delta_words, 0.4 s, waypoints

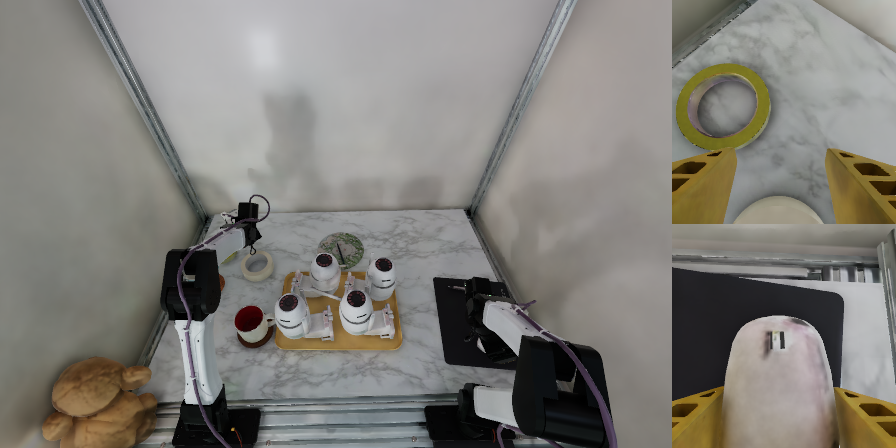R 436 791 295, 59 80 -2, 4 -5 -100, 61. L -365 749 659, -46 70 55, 76 -2 65, 54. Camera 841, -2 72 69, 100 2 0

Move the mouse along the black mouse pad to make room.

R left 2 down 18 away 2 tipaway 3 ccw 1 tipleft 1 close 41 L left 46 down 33 away 17 ccw 20 tipleft 2 open 1
